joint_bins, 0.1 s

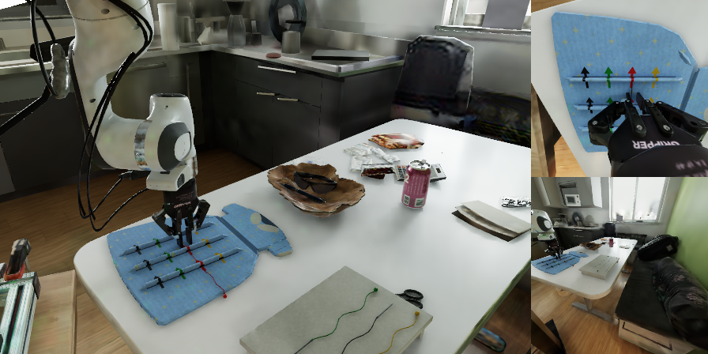R joints 18 28 17 -136 -26 162 135, 382 304 20, -1 -1 -100, 98 22 -1, 20. Camera 277 -510 572, 32 84 -44, 93 -36 0

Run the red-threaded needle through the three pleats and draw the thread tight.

129 130 127 129 127 129 129 59
